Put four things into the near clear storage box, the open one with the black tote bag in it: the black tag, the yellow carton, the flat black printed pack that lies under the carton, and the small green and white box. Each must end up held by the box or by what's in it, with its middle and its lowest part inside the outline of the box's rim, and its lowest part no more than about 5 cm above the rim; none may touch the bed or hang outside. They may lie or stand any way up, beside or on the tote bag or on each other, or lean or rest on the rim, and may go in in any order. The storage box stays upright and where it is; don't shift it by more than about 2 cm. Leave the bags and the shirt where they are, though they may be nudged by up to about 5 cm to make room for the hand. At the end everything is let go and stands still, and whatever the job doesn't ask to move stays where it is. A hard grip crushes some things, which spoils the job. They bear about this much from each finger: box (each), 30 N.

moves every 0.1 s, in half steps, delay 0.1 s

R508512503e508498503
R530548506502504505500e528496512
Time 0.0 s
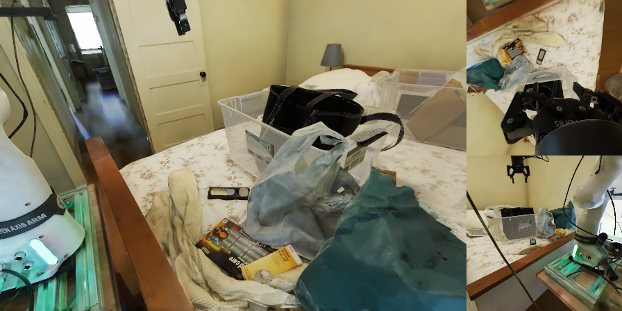C530 R468505430523597496467511594088e375443342

R560604511507508511500e558494527
R591668512511514517500e593494544
R609732503513522524500e626500558
R582686502510518519500e602502547
R576714491510524520500e616512555
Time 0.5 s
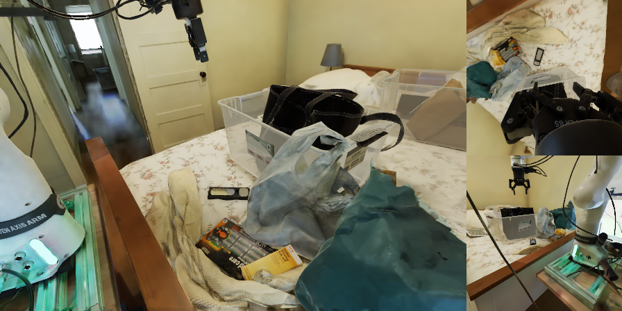C530 R480528430516599499472506596088e386443347

R566736477510528519500e621522559
R556774450510534519500e634536565
R537710456507528515500e601530549
R527714437503530514500e606540549
R516702425503530510500e599546544
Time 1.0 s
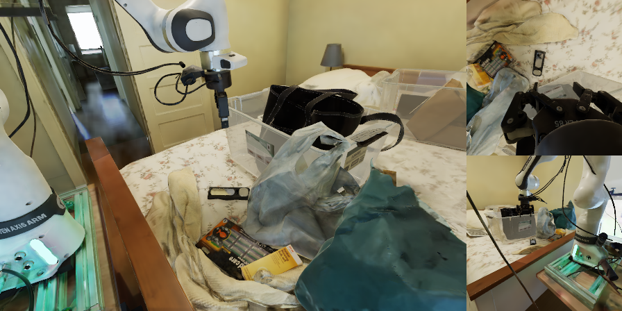C530 R491572423504600501486500599088e409448358

R505700410500532506500e593550542
R495678407498528506500e582550538
R494628430499522504500e560538528
R497566463499516502500e531522513
R500520487503510499500
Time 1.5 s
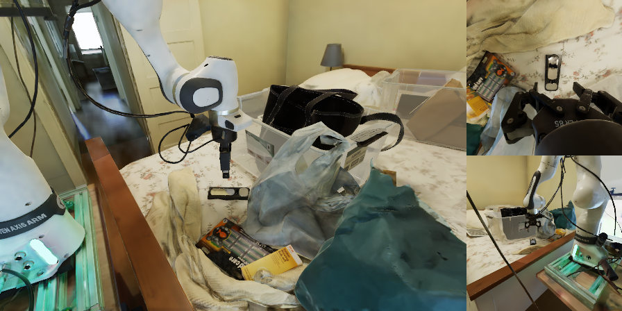C530 R492606408498600499501501600088e424456365

R503494499503506499500
R504486501503506497500
R502488501503506499500
R502488501503506499500
R500488500
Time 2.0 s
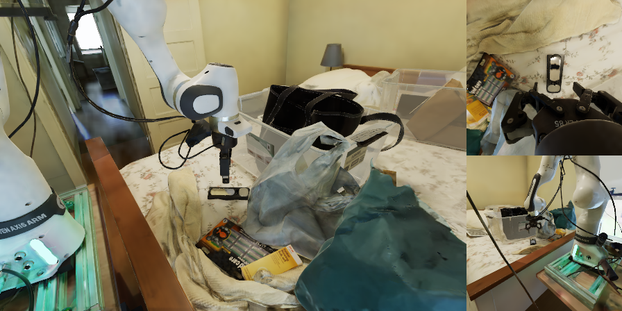C530 R492608407499600499504501600088e426457366

R499490497
R497494497
R495498496
R493502495
R494502498
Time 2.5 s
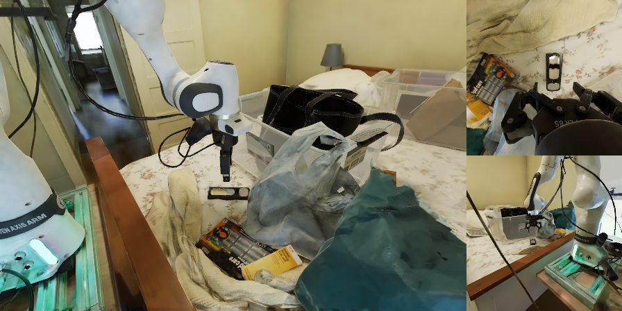C530 R492607407499600500505500600088e426457365

R496502501
hold
hold
hold
hold
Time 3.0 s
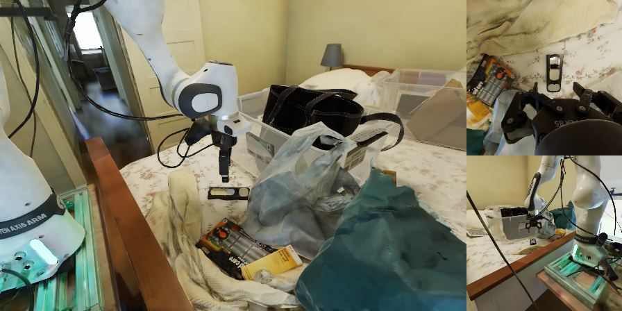C530 R492607407499600500505500600087e426457365

hold
R516520504500500500490
R529540508500500500490
R540562512500500500493
R551580516
R549592518
R545590516
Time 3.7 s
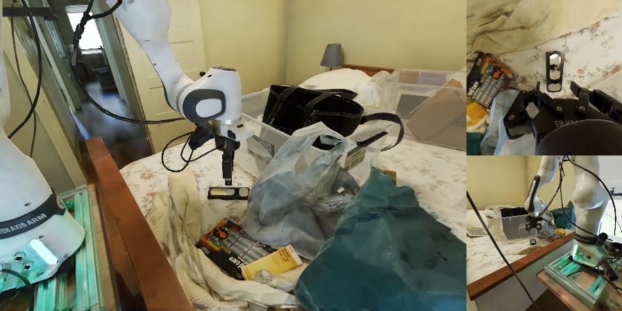C530 R494611407499600500506500600077e429460367

R538582514
R529560513
R524550511
R520544509
R516540508
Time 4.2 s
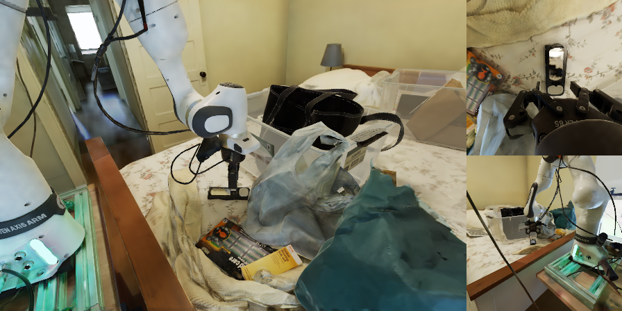C530 R498622408498600500507500600077e437467371

R515540505
R515540505
R515540505
R515540505
R515536505
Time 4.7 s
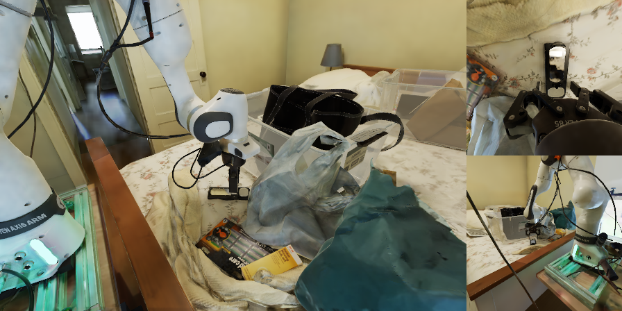C530 R498625408498600500507500600077e439470372

R515530505
R515524505
R513520505
R513518505
R511518504
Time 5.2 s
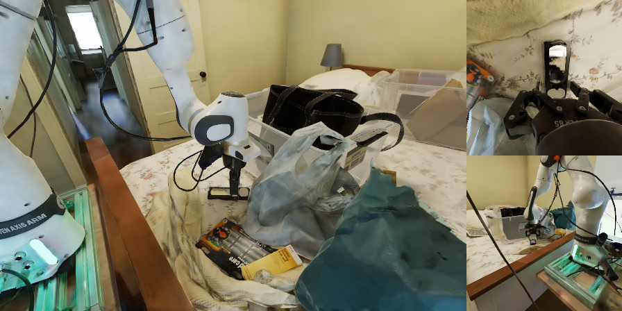C530 R499628409498600500507500600077e440471373

R508514501
R504508499
hold
hold
R501496498
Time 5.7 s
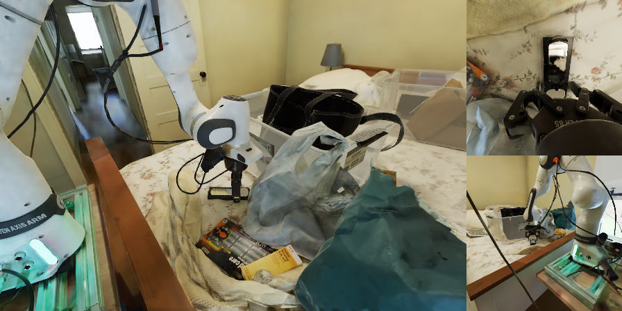C530 R500630409499600500505500600077e442473374

R499496497
R499496497
R499496496
R499496496
R499496497
R499496497
R498496499
R498496499
R496496499
R496496499
R496496499
R496498499
R496498499
R495500496
R495500496
R496500499
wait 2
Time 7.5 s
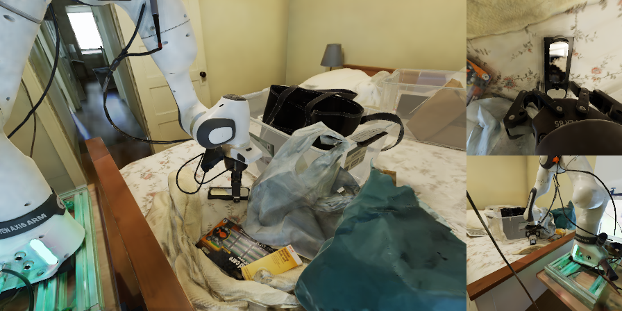C530 R500630409499600500505500600077e442473373

hold
R500500500500500500460
R500500500500500500460
R500500500500500500460
R500500500500500500460
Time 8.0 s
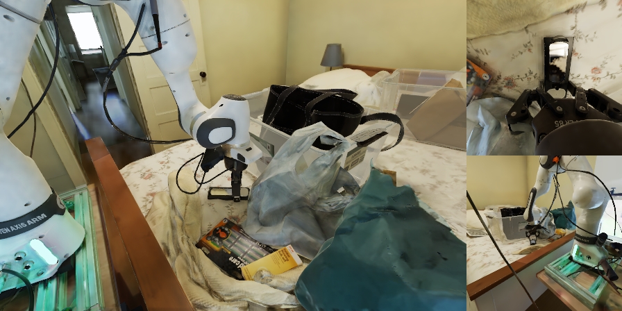C530 R500630409499600500505500600061e442473373

R500500500500500500460
R500500500500500500460
R500500500500500500460
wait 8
R497454503500494500490
R492406505498490499490
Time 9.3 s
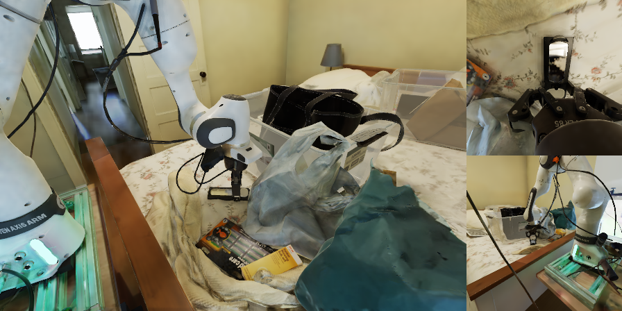C530 R500629409499600500505500600057e440472373

R481364512498476499490
R469336516498464499490
R457328519496454499490
R448332520496448499490
R446340519496446501490
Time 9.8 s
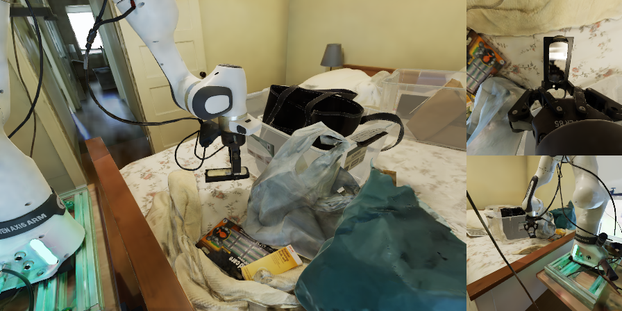C530 R497603414500600500483500599057e427459366

R448346520496444501490
R453348519496444499490
R457350519496444499490
R463356521496444499490
R467360526496444499490
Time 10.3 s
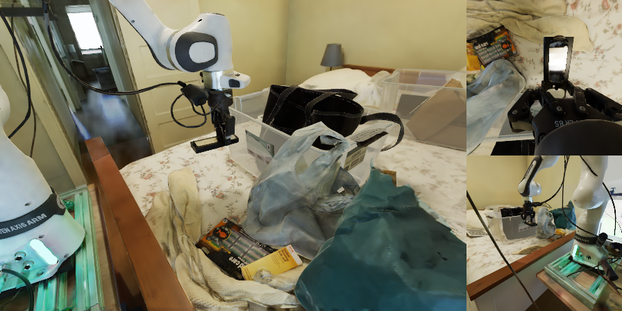C530 R489578418501600498453502588057e411448358

R481374542496444499490
R494384557496444499490
R513402575496446499490
R528418587497446501490
R543440592496450501490
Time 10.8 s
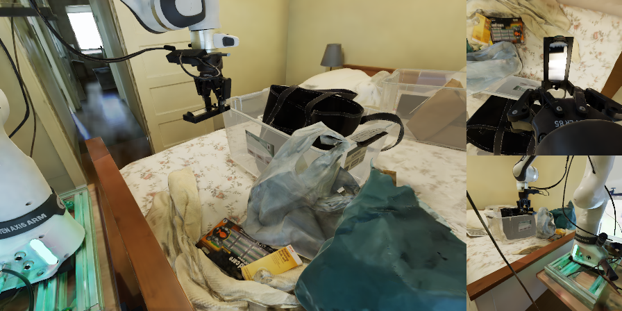C530 R485555426504600498425505566057e400445354

R555458596496452501490
R549482575496468501490
R555496577495470502490
R560500581495470502490
R567496592496466501490
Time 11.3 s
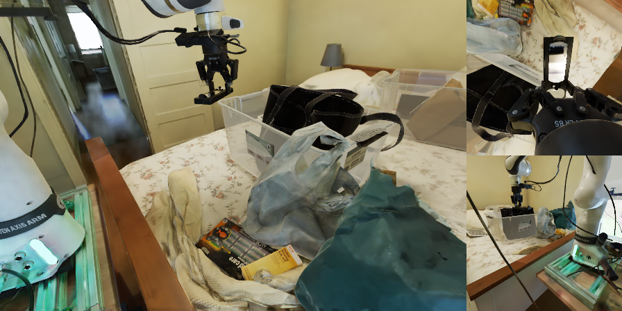C530 R490547438505600498411506545057e405447358

R572496600496466501490
R573496603496466501490
R575498604496466501490
R575500604497466501490
R575500604497466501490
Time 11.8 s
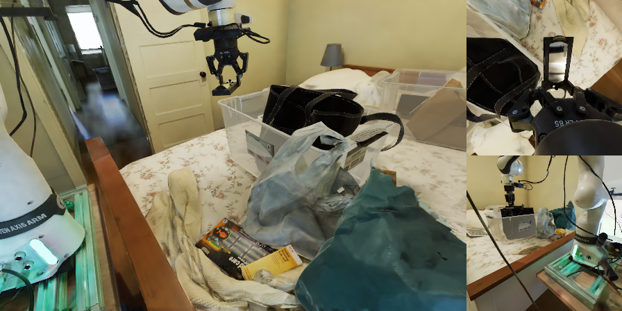C530 R499544455507600497403507522057e417454368

R576504602497464501490
R576508602497462501490
R572532594495466502490
R567554586495472502490
R558582563494482504490
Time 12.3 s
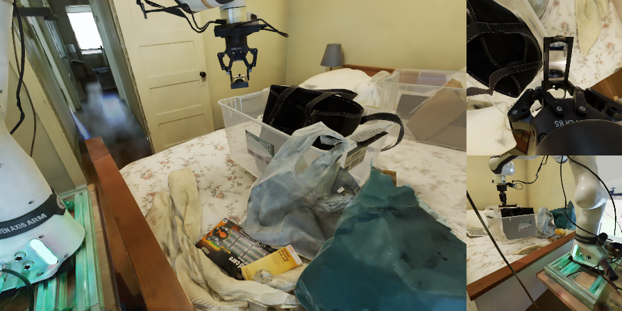C530 R508545470507600497400507500057e427464378

R548598545496490505490
R539606527496494505490
R532604518496496505490
R531602515
R530602517499498502490
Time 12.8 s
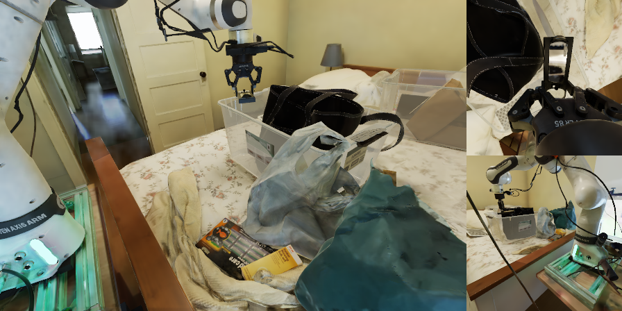C530 R510563473503600492400503494057e434475386

R530604517499496502490
R528606517
R530608517500496500490
R531608515498498499490
R531608515498498499490
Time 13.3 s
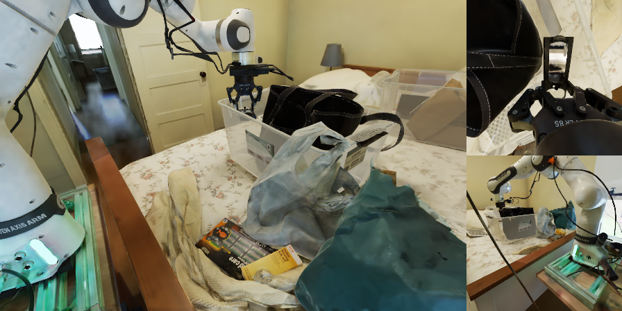C530 R510578473501599490400500491057e437482389

R531610515498498499490
R531610515
R531612513500498500490
R531612513
R531612513
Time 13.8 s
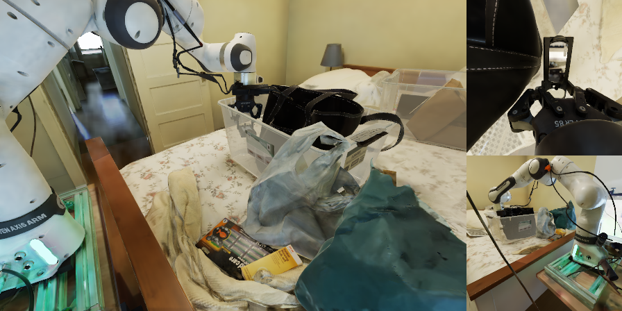C530 R511596473498599487401497490057e441491393

R529584513
R526578511
R524572509
R523570508
R523558508
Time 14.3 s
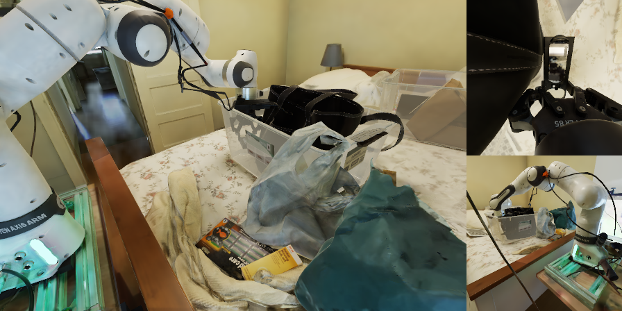C530 R511610474498599487401497489057e443500395

R521556506
R519552505
R519550505
R518548504
R518546504
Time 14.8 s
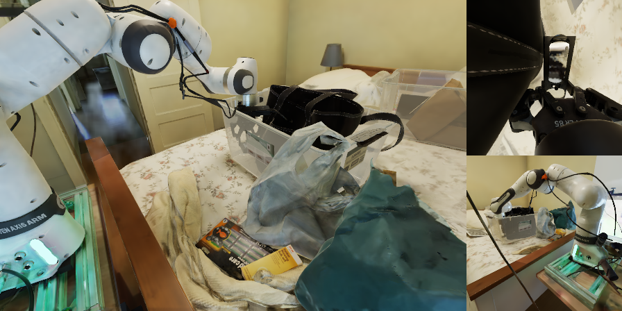C530 R512615474498599487401497488057e444503396

R518540504
R516540504
R516542504
R516544504
R516542504501502496514
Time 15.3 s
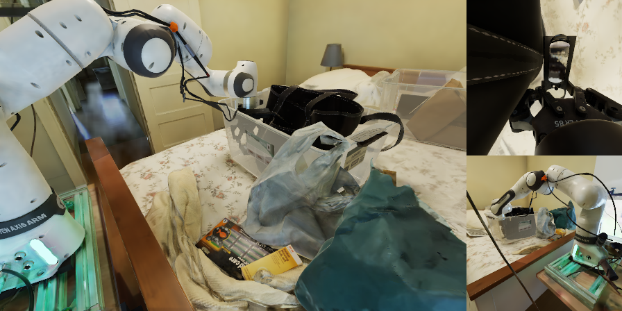C530 R512618474498599487401497488057e444505396

R516538504501502496509
R516534504501502496509
R516532504
R519528505
R517524506
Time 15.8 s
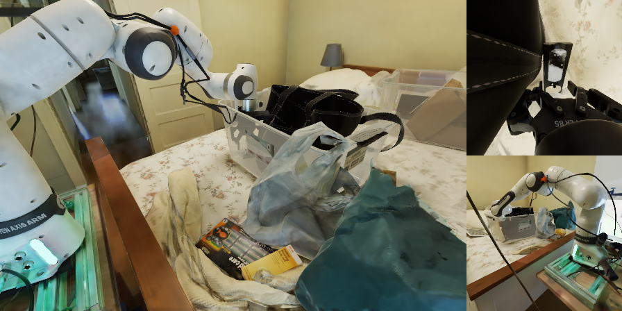C530 R512620474499599487401497488066e444507397

R514516503
R509510503
R506502502
R502496501
R500494500
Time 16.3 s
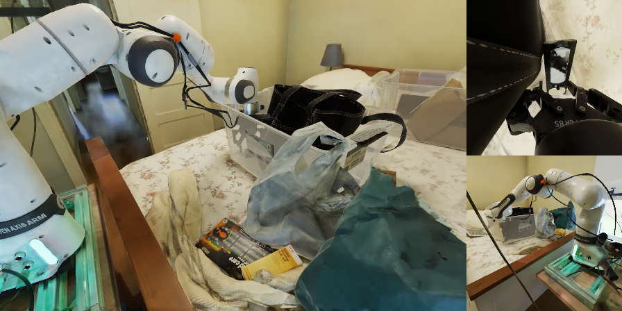C530 R514623475500599488401499488066e444510397

R499494497
R497494497
R497496497
R497496497
R497496497
R497496497
R497496497
R497496497
R497496497
R497496497
R497496497
R497496497
R495498496
R495500496
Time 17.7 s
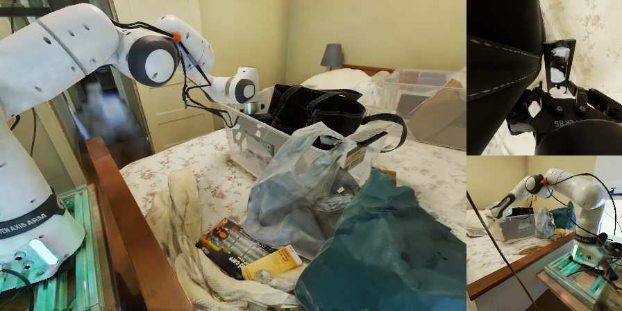C530 R514623475501599488401499489066e444510397

R495500496
R497500497
hold
hold
hold
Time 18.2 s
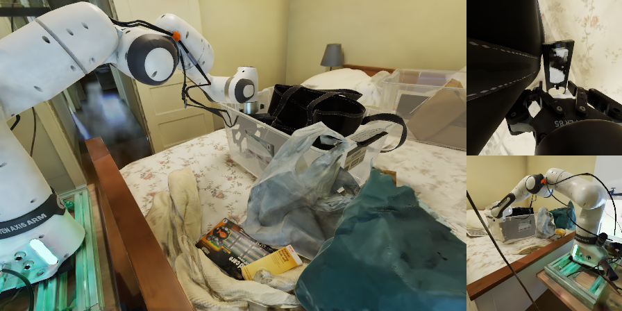C530 R514623475500599488401499489066e444509397

hold
R501452498
R499404496501502503500
R498360493
R491334488502504505500
R483328488508512503500
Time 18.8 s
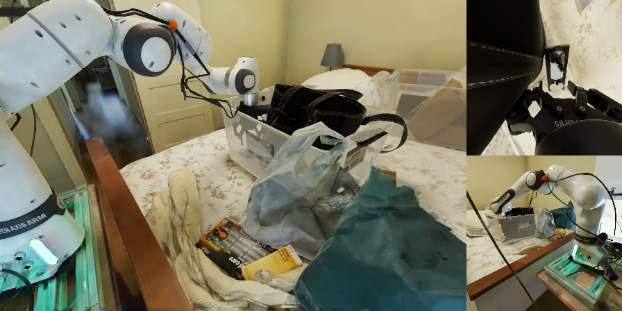C530 R516608475502599488401501489066e443501395

R475332487514520503500
R468340484516526502500
R463344480516528502500
R461346479515530499500
R458348481515532499500
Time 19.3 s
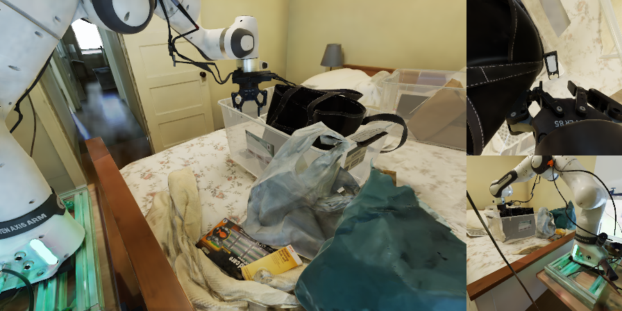C530 R515579473504600494400504503066e438482388

R452356468513534498509
R448362456513536500509
R445398435513534500506
R445428423513532500500
R456464439510522502500
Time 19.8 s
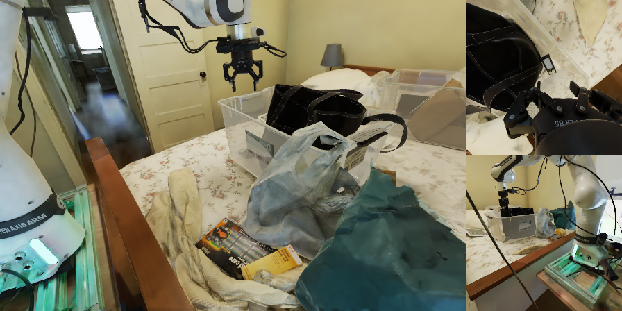C530 R510553466507600500403507525075e428464377

R462488440511518500500
R465500438511518498500
R464504430513520498500
R464498423514520497500
R463492419514522497500
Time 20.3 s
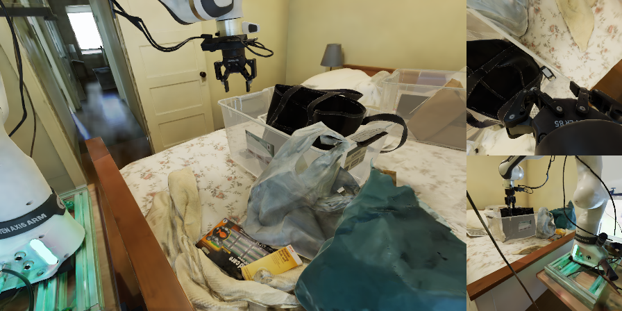C530 R503551451508600501408507537075e418453367

R463488419513522494500
R463486421513522494500
R462488423513520494500
R466490424515520493500
R470490423515520493500
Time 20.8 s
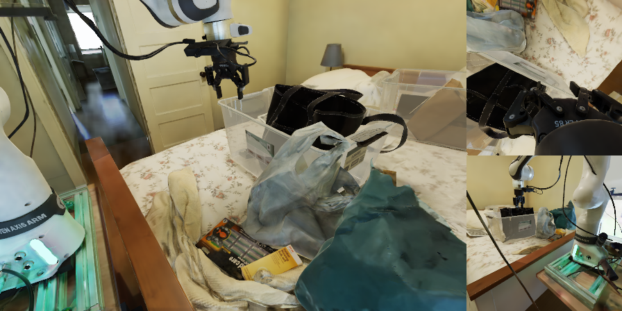C530 R496552433510599503414508550075e406446357

R477492423515522493500
R481494423513522492500
R487496423513522492500
R493498425513522492500
R497500427513520492500
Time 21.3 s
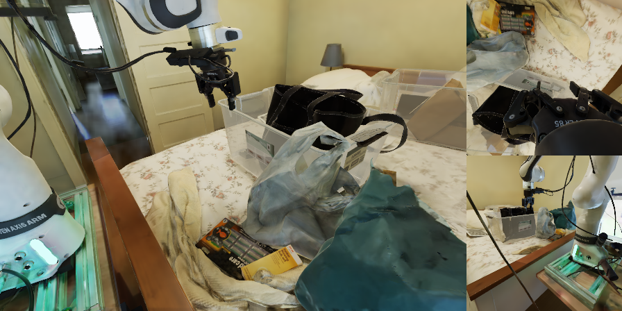C530 R491554415514599505422507563075e393443348

R503500427513520492500
R509502429514520490500
R513504428514522490500
R519508430514522490500
R523510430512522491500
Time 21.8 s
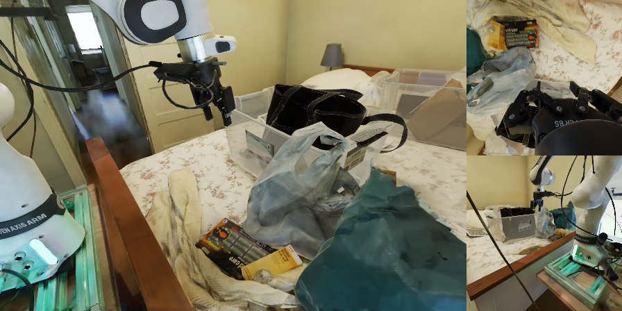C530 R490558398517598507432506573075e385443342

R527510431512520491500
R531510431512520491500
R536510430512520490500
R536512430510520489500
R538512429510520489500
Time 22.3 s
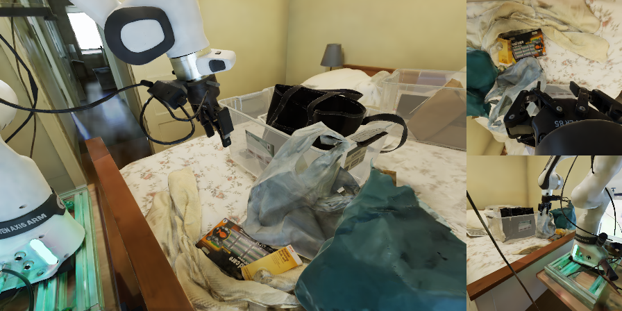C530 R491564381520598509444504583075e383443339

R541514428510518491500
R545516427510518491500
R550518427508518490500
R556524427508518490500
R563530427508516490500
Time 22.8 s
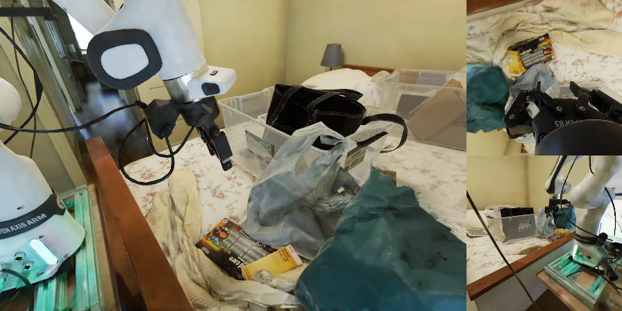C530 R492570366525596510458502591075e384443337

R566536428505512491500
R571542426503506492500
R577546428500502494500
R582548432498498493500
R589548436496496494500
